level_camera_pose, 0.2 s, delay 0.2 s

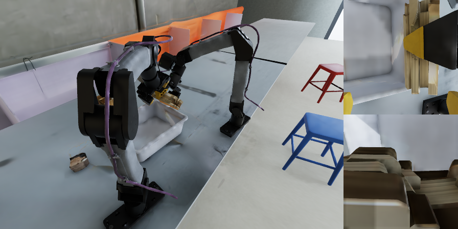R -39 444 717, -45 70 -55, 49 71 50, 79. L -61 357 629, 12 85 52, 59 -48 65, 77. Camera 601, 0 60 80, 100 0 0
R490611429455570445549571550079 L485589407512585552559452565077

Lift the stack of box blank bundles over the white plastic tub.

R483603426444558441541581541074 L485584409514580559557445561076
